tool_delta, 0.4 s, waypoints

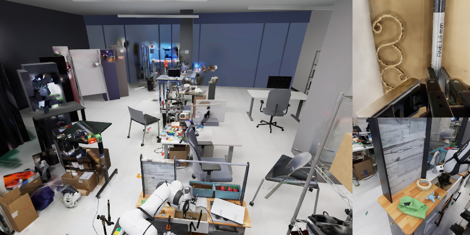R 86 1621 1253, 0 100 3, -16 3 -99, 10. Camera 1710, 0 40 92, 100 0 0

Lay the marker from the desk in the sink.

R508494497502501500490
